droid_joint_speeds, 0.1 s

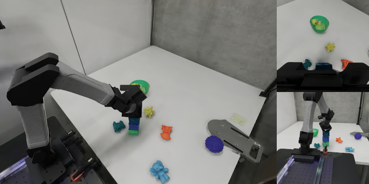R joints -20 108 61 -13 -28 -51, 402 -93 150, 58 29 -76, 58 -80 13, 46. Camera 108 -412 731, 52 51 -69, 70 -71 0

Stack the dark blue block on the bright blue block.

[0.00, -0.01, -0.01, 0.00, 0.00, 0.00, 0.93]
